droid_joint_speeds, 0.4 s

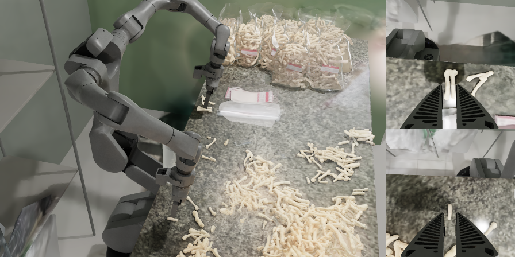R joints 40 -47 -156 -96 -22 55 33, 382 -315 50, -17 -1 -99, -6 100 0, 26. L joints -47 68 159 -97 30 -61 -41, 331 408 47, -17 -1 -99, -9 100 0, 31. Camera 775 -1494 1481, -20 75 -63, 97 26 0

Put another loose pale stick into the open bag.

[0.00, 0.00, 0.00, 0.00, 0.00, 0.00, 0.00, 0.77, -0.01, -0.03, -0.10, -0.06, -0.07, 0.00, -0.14, 0.73]
